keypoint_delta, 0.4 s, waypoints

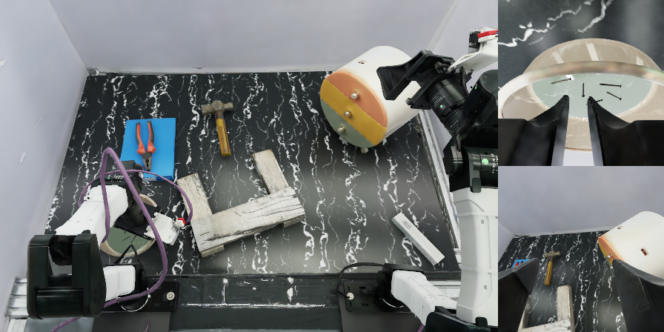R 296 503 499, -24 5 97, 92 34 21, 91. L -300 920 358, 3 100 3, -36 4 -93, 22. Camera 944, 0 86 50, 100 0 0

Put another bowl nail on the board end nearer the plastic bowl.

R500500500 L500516503499496473502504481
